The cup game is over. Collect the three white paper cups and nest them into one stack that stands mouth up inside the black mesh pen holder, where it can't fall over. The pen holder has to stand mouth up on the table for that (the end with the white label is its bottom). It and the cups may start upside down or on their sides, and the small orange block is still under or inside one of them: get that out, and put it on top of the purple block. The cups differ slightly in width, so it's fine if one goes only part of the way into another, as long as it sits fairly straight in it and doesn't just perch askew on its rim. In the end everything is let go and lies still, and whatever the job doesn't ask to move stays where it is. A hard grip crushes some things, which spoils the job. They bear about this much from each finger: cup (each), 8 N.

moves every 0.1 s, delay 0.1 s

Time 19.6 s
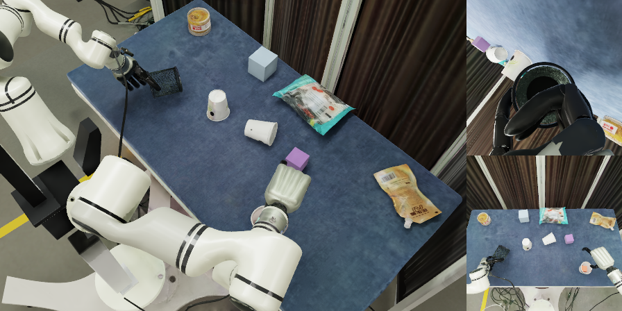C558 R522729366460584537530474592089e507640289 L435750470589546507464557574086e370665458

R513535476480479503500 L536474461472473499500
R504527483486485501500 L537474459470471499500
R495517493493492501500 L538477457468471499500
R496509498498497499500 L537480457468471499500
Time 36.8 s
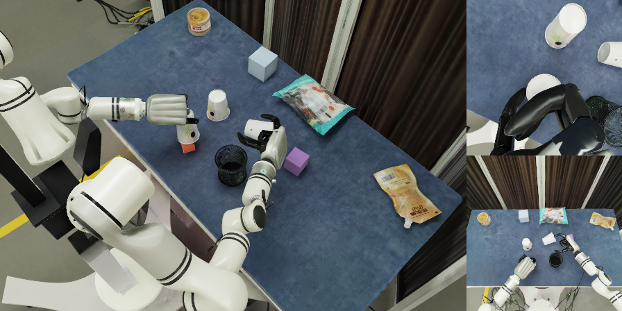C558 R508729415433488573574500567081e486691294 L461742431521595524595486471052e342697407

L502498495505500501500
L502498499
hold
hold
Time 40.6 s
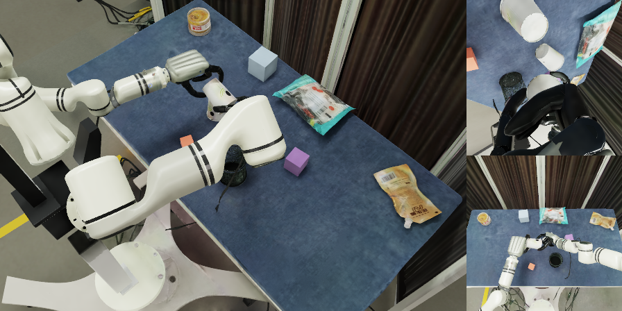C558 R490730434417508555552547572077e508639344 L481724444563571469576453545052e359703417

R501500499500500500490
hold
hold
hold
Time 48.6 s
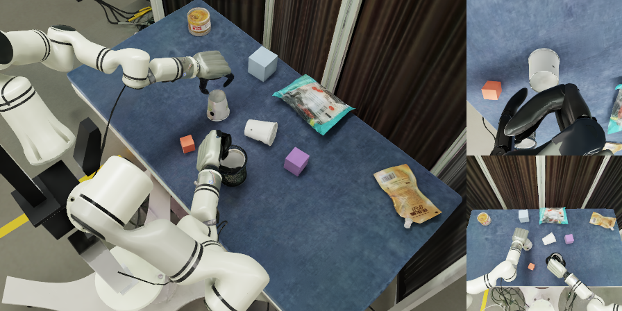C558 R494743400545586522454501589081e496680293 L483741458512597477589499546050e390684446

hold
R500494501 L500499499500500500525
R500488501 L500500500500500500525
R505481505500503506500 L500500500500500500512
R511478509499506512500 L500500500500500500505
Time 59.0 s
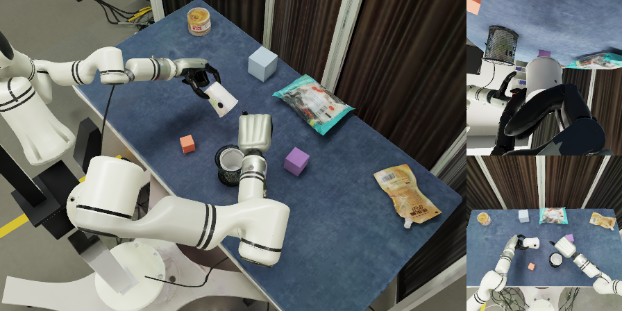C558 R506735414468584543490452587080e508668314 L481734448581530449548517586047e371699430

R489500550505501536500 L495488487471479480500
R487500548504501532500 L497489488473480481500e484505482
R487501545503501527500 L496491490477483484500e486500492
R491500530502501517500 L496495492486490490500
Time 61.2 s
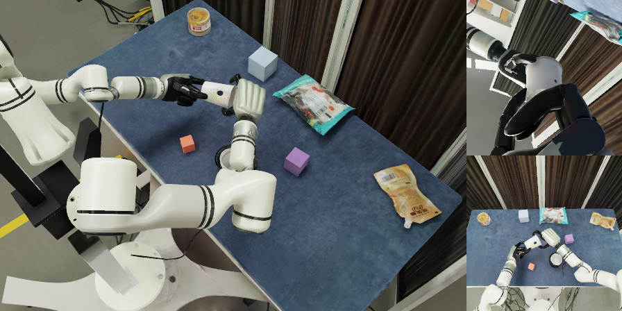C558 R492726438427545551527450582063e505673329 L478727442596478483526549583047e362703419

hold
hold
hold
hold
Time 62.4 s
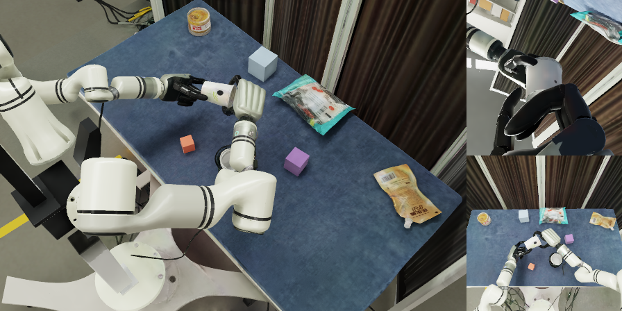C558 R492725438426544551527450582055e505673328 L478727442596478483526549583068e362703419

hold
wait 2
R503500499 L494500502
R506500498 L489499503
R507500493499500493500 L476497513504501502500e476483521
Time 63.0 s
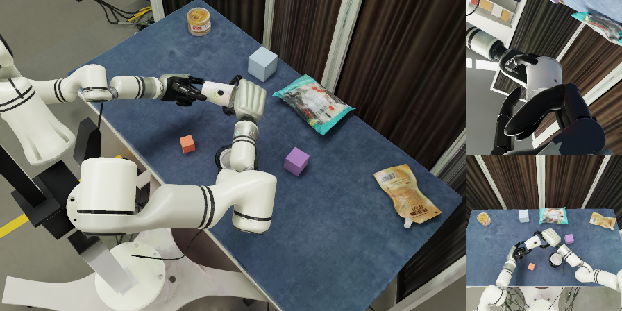C558 R493725438426544551527450582055e506672328 L477727442596478483526549583069e360701421

R506499488498499488500 L467496520508503503500e466474529
R503497480496497480500 L464493534520507508500
R501497474494496471500 L466488541527510510500
R497496470493495468500 L470484545530510510500
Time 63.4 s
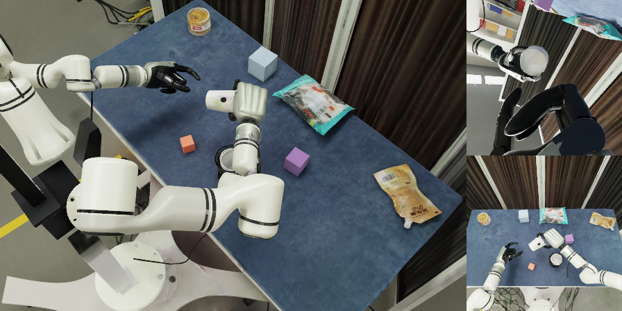C558 R496725431440565547510448585055e509667323 L465725452595490472530535589069e349692430

R497497468493495466500 L472485544530510510500
R497497467493495466500 L481490530520507507500e485471516
R497496467493495465500 L488495519512503505500e492480511
R497496467493495465500 L496498506506502502500
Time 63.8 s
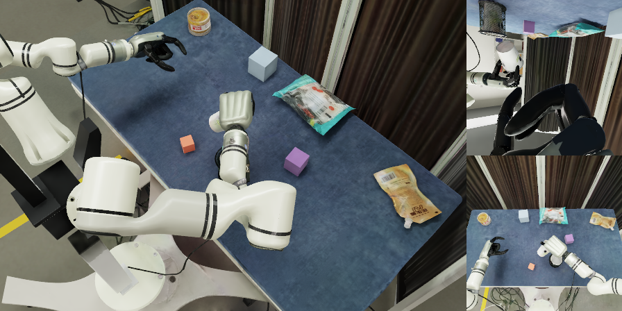C558 R495724418482592535477462589055e512659315 L455720467592512462538507592069e341679438

R497497467493496466500 L499499502
R497498469493496469500e499499488
R497498472493496471500e498504489
R498501480496498480500
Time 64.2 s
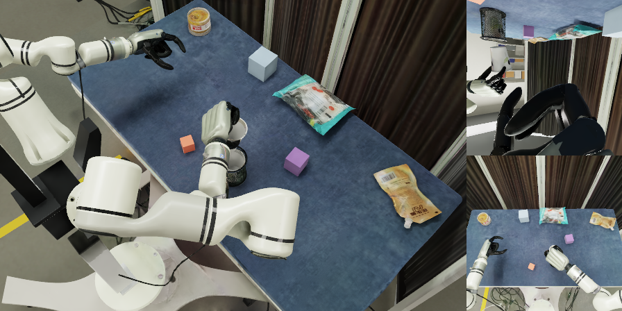C558 R495722405530592525457489589055e512656311 L455720468591515461539504592069e340678438

R497505487498499489500 Le501496504
R498505494499499494500 Le501495505
R498504498
hold
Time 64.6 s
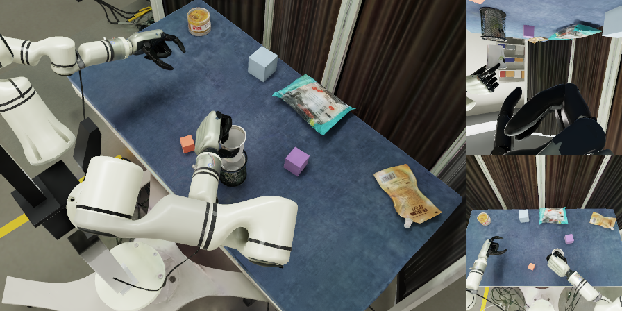C558 R494724400544587523454500589055e511658309 L455720468591514461539504592069e340677439

hold
hold
hold
hold
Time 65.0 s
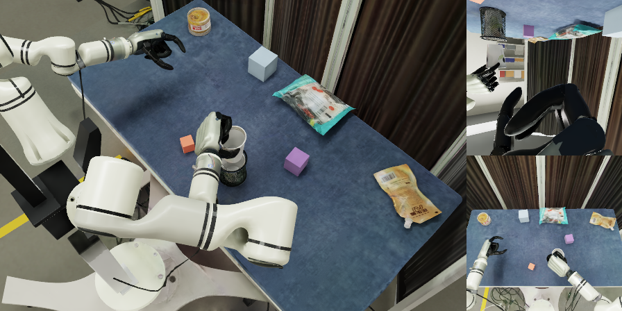C558 R494724400544586523454500589055e511659309 L455720468591514461539505592069e340677439

hold
R499504499
R498508498
R498515498499500500500
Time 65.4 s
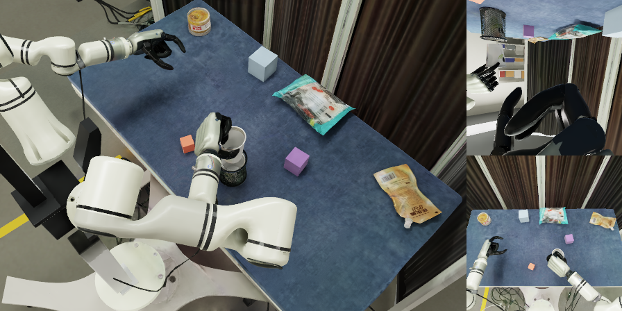C558 R494725399544586523454500589055e511660309 L455720468591514461539504592069e340677439

R499520499
R500523500
R500523500
R500522500
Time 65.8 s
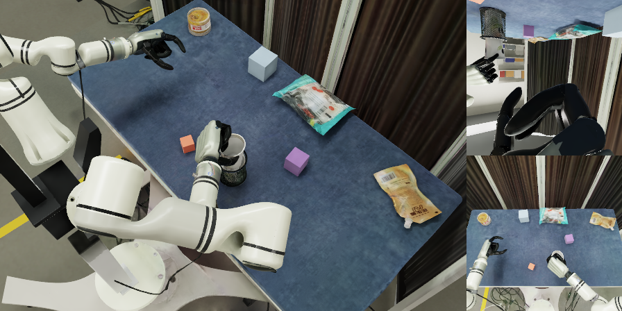C558 R494733399544587523454500589055e509666309 L455720468591514461539504592069e340677439

R500520500
R500516500
R500513501
R500509501
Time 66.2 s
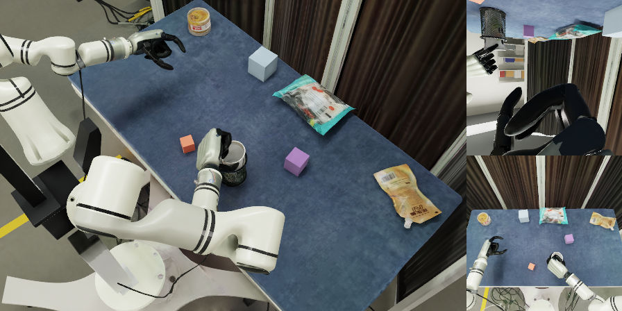C558 R494741399544587523454500589055e507671310 L455720468591514461539504592069e340677439

R500505501
R500502500500500500533
R500500500500500500533
R500500500500500500516
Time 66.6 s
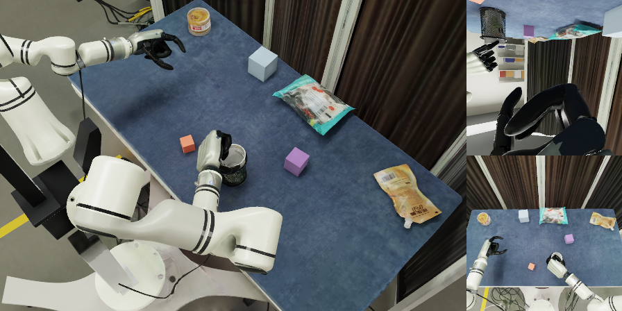C558 R494743400544587523454500589073e506672311 L455720468591514461539504592069e340677439

R500500500500500500505
hold
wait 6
R500494500
R500489500
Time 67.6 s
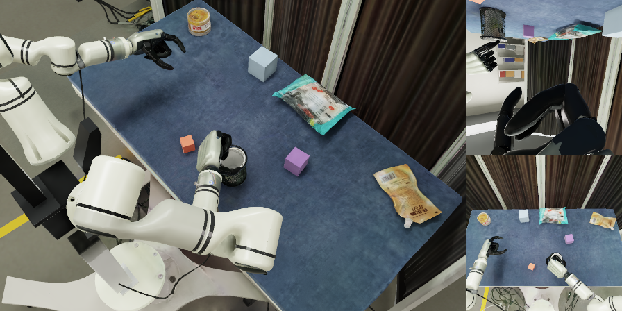C558 R494743399544587523454500589080e507672311 L455720468591514461539504592069e340677439

R494483505497501505500
R488478510495501510500
R474485521491502522476
R464496528487504530476
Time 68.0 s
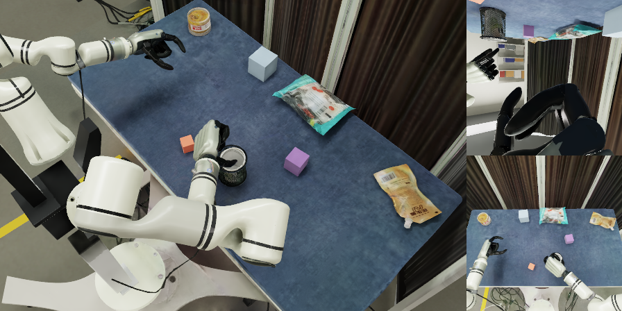C558 R490736402534593517456500590077e509665314 L455720468591514461539504592069e340677439

R455508534485504536491
R452519536483504539500
R456527534484504535500
R459532531485503532500
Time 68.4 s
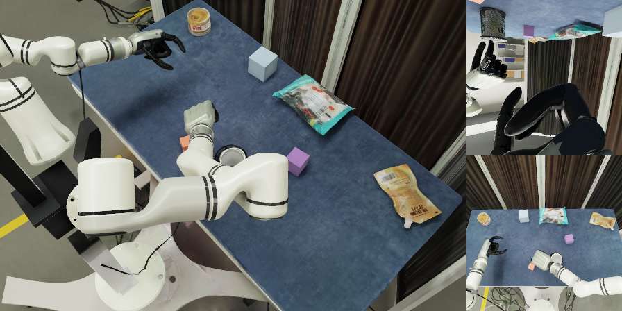C558 R472741416483598495463498593061e510659330 L455720468591514461539504592069e340677439

R470530521489502524500
R480524514494501515500
R489517506497500507500
R497509502
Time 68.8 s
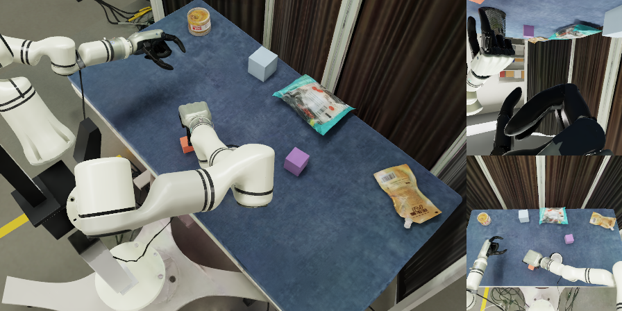C558 R462752424454587483466500594061e506666338 L455720468591514461539504592069e340677439

R500503501
hold
hold
hold
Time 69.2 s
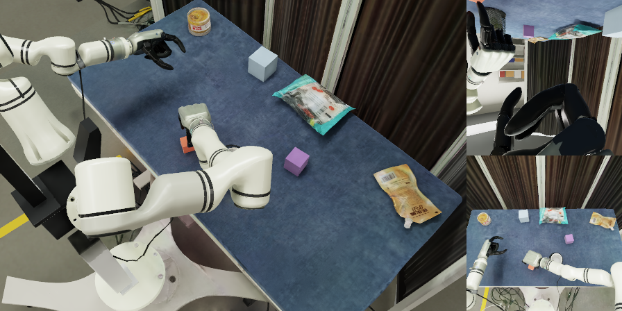C558 R461754425453587483466500594061e505668338 L455720468591514461539504592069e340677439

hold
R499504500500502501500
R499509500500504501500
R500518500500504500500
R501524500
R500520500
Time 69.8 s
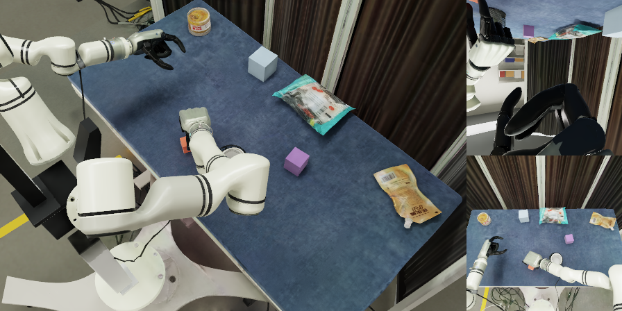C558 R461759425452587485470500595061e503673337 L455720468591514461539504592069e340677439

R500513500
R500505500500500500460
R500501500500501500460
R499500500500500500477
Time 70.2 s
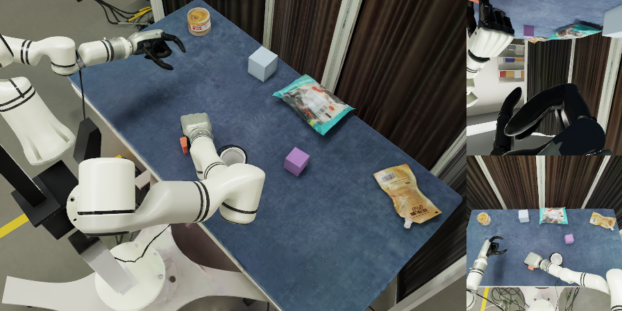C558 R461764425452587485470500596033e500678335 L455720468591514461539504592069e340677439

R500500500500500500486
R499500500500500500486
R499500500500500500486
hold
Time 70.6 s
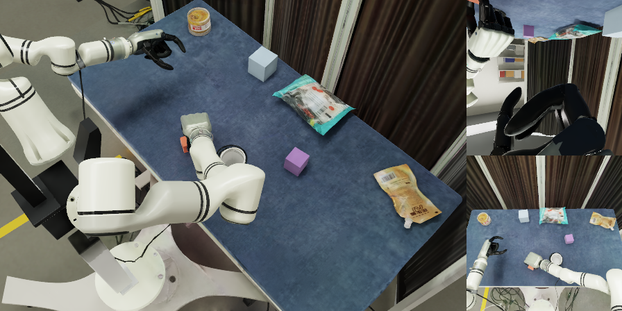C558 R461764425452587485471500596029e500678335 L455720468591514461539504592069e340677439

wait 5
R500495500
R501490500
R509482503500504500490
R517477506500507500490
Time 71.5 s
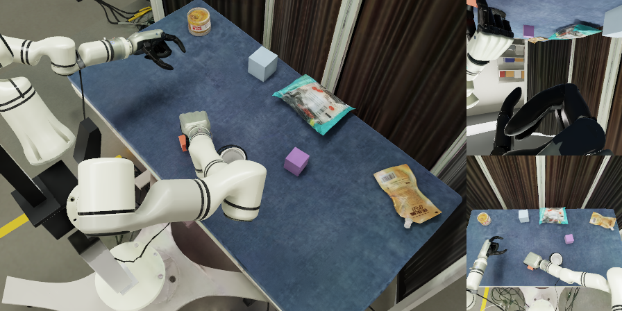C558 R461761425452586485471500596029e501675336 L455720468591514461539504592070e340677439

R535481510500515500490
R549488512500522500490
R561490510500527499490
R565489507500528499490e505485505
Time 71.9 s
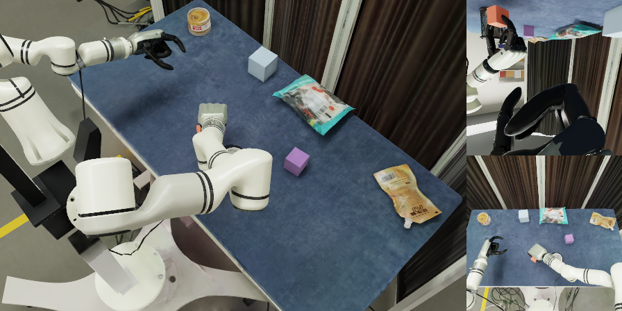C558 R476754428450586497495500600029e505668338 L455720468591514461539504592070e340677439

R567488501500529500490e505484504
R568489495500529499490
R566489488500530499490
R565488484500530500490
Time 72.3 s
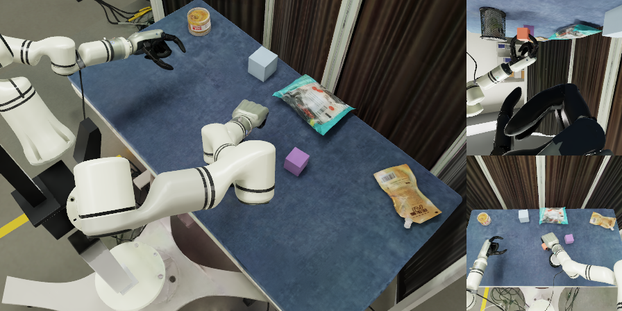C558 R503750428453586518536500593029e507663338 L455720468591514461539504592070e340677440

R563488477500531500490
R562488472500531499490
R554489467500530500490
R550489464500529500490
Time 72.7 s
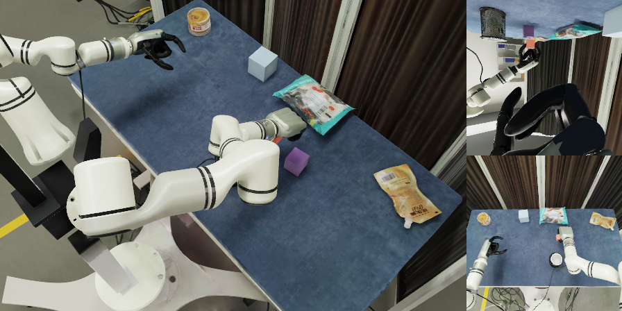C558 R528745418465587536572500569029e508661337 L455720468591514461539504592070e340677440

R535495471500521500490
R523499479500515500490
R510503489500507500490e500499502
R504504496
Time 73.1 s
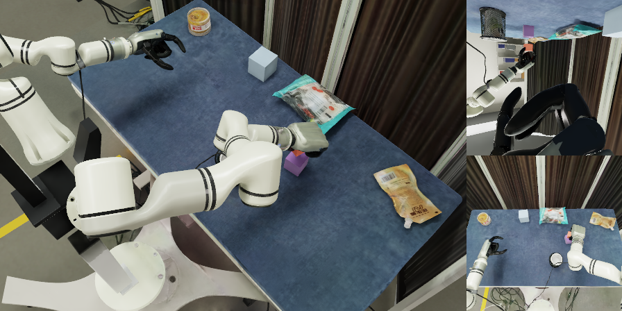C558 R541744408476587544588500547029e508661336 L455720468591514461539504592070e340677440

R501502500
hold
hold
hold
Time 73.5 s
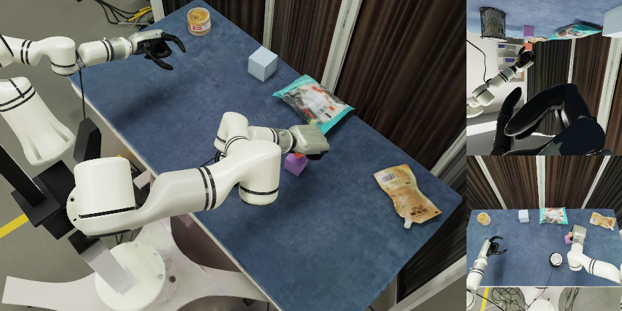C558 R541744407477587544589500546029e508661337 L455720468591514461539504592070e340677440

R501502500
R501505500
R500512500
R500518499
R500515498
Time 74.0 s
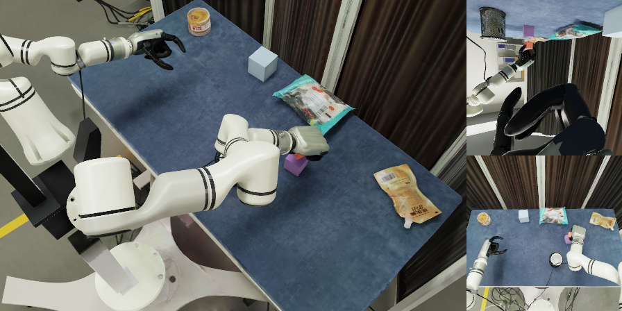C558 R541747408477586545589500546029e507663337 L455720468591514461539504592070e340677440

R501509498
R501504499
R500502499
R501501499500501500536
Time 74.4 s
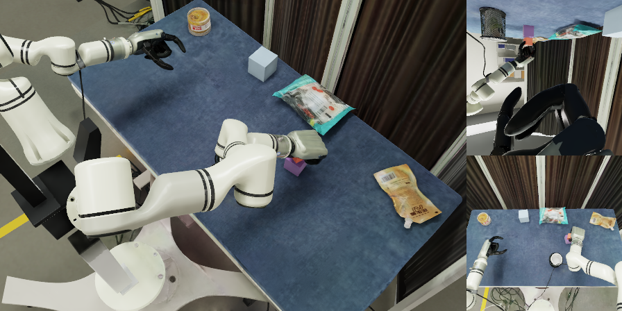C558 R541751407477587544589500546029e506665338 L455720468591514461539504592070e340677440

R501501499500501500536
R500500499500500500521
R501500500500500500506
R501500500
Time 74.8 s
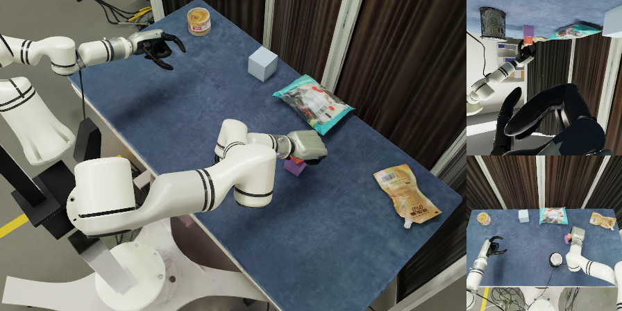C558 R541751407477587544589500546053e506666338 L455720468591514461539504592070e340677440

hold
hold
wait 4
R500495500
R500490500
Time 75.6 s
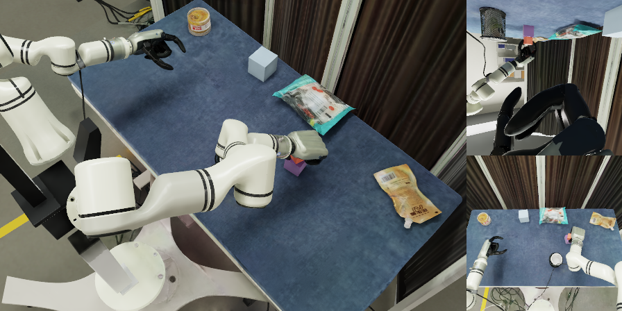C558 R541751407477587544589500546053e506665337 L455720468591514461539504592070e340677440

R504479495501499499500
R506471490502498498500
R514472474503495496500
R519476463505492494500
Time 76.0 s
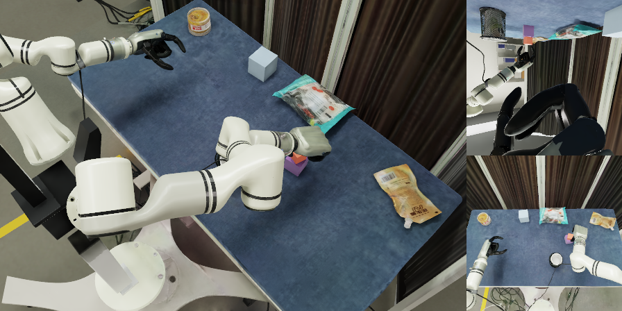C558 R542742404477586546587498549053e509659331 L455720468591514461539504592070e340677440

R525480450505490492500
R526479447506488491500
R524482450506489492500
R519485457504489493500
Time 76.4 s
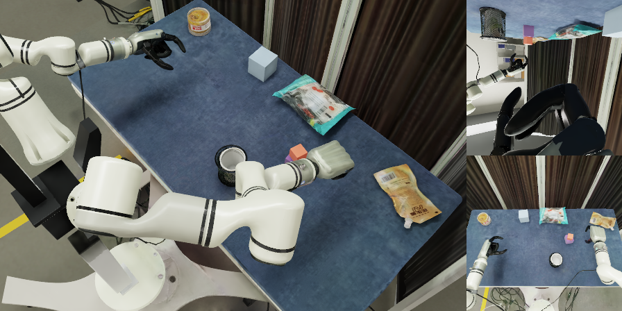C558 R553732385480583551579483559053e512652306 L455720468591514461539504592070e340677440

R511490473502492495500
R509494483501496496500
R502497495
R502499496
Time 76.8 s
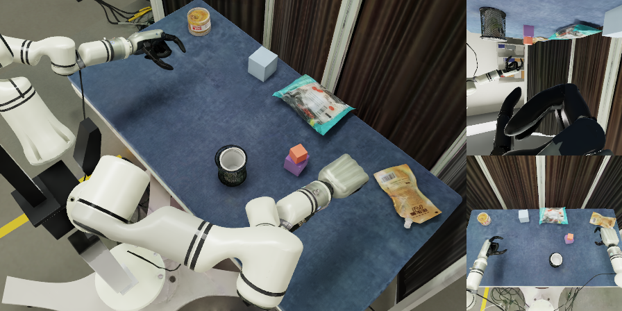C558 R557729375480582553572476565053e508649292 L455720468591514461539504592070e340677440

hold
hold
hold
hold
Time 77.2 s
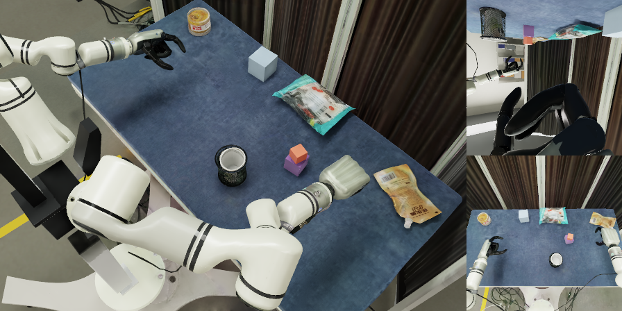C558 R557728375480583553572476565053e508649291 L455720468591514461539504592070e340677440

hold
hold
hold
hold
